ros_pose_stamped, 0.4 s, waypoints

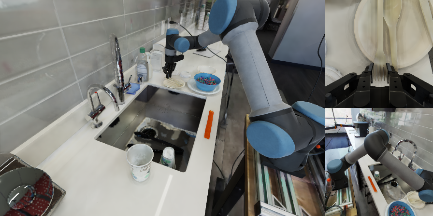R 646 -432 35, 0 0 -100, 30 95 0, 22. Camera 306 551 532, 28 -74 -61, -92 -39 5
pose: {position: {x: 0.6456, y: -0.4320, z: 0.0348}, orientation: {x: -0.151, y: -0.989, z: 0.000, w: 0.001}}
gripper: {position: 0.0219}

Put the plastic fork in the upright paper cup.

pose: {position: {x: 0.6455, y: -0.4318, z: 0.0611}, orientation: {x: -0.151, y: -0.989, z: 0.000, w: 0.001}}
gripper: {position: 0.0000}
